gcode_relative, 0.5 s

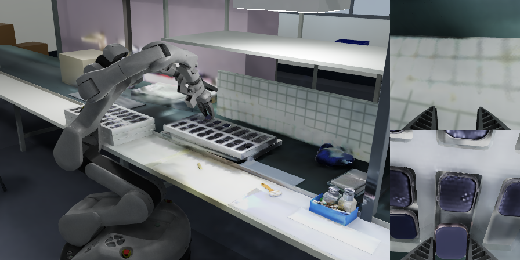R 335 378 134, 17 50 -85, -94 33 0, 35. L 298 560 228, 67 58 -46, -72 67 -20, 43. Camera 974 -1606 810, -32 88 -34, 94 34 0

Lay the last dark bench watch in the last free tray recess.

T1 G91 G1 X0.3 Y0.4 Z-3.6 A-0.3 B0.0 C0.3 S47.6
T2 G91 G1 X0.0 Y0.0 Z0.0 A0.0 B0.0 C0.0 S43.2
